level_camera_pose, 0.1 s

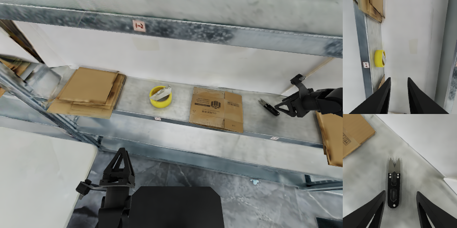R 443 517 339, -30 83 47, 82 -2 57, 46. L -142 441 120, -3 1 100, 0 -100 1, 25. Base. Camera 565, 0 87 49, 100 0 0
R611629335470583547582498557046 L464610280497501600500400501025 B500500500

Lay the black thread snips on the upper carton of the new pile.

R609630335468583547582499558047 L464610280497501600500400501026
